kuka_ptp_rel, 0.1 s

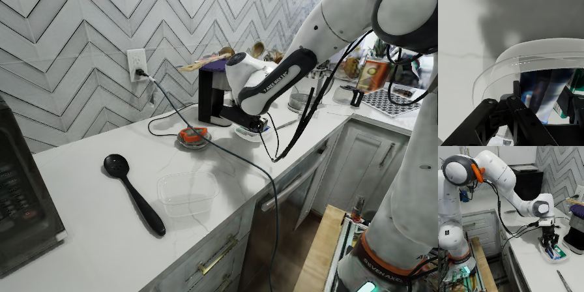R joints -5 9 -14 -125 -34 132 103, 503 -265 28, -10 -45 -89, 99 -17 -3, 44. Camera 159 515 477, 47 -70 -54, -81 -59 6

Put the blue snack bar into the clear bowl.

PTP_REL {A1 -0.01, A2 0.05, A3 0.00, A4 0.05, A5 0.05, A6 0.01, A7 -0.04}
GRIP(57.0)
